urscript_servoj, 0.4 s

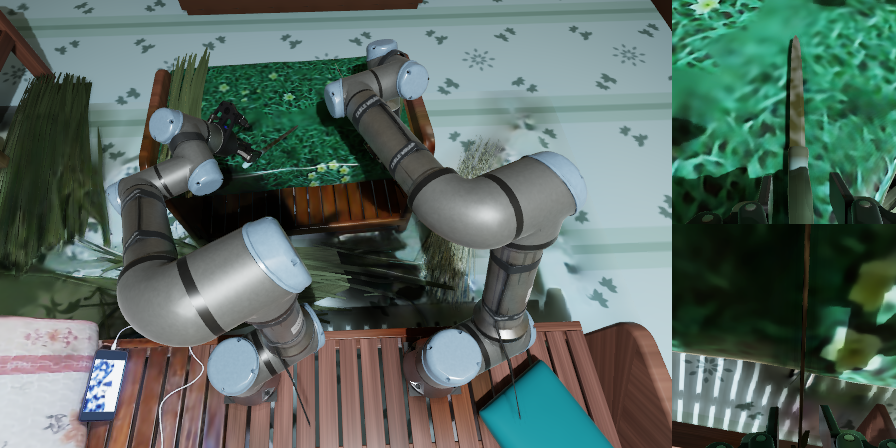R joints -68 -112 -78 -104 92 4, 532 -156 201, -40 -12 -91, 29 -96 0, 31. L joints -62 -92 -114 -52 57 70, 581 232 219, 41 -41 -81, -71 -70 0, 41. Camera -110 14 1075, 46 -1 -89, -4 -100 -1
servoj([-1.1866, -1.9580, -1.3673, -1.8222, 1.6107, 0.0764]) # right
rq_move(165) # right
servoj([-1.0752, -1.6009, -1.9960, -0.9109, 0.9862, 1.2178]) # left
rq_move(135) # left

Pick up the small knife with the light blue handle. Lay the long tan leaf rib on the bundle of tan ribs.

servoj([-1.1884, -1.9704, -1.3626, -1.8128, 1.6099, 0.0771]) # right
rq_move(166) # right
servoj([-1.0890, -1.6190, -2.0018, -0.8803, 0.9913, 1.1995]) # left
